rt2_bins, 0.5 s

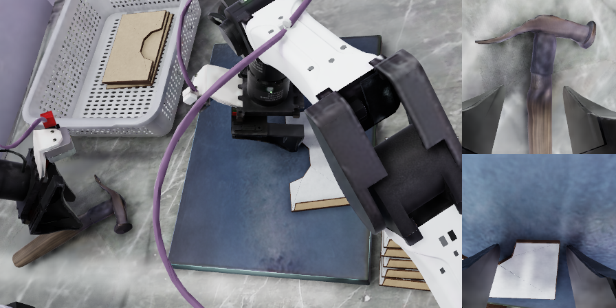R 375 -12 41, -7 29 -95, 99 14 -3, 71. L 230 333 47, 20 -52 -83, -78 -60 19, 62. Camera -19 -189 717, 43 33 -84, 13 -95 -30

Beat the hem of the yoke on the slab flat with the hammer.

0 128 128 128 128 128 128 40 126 126 117 129 128 128 70
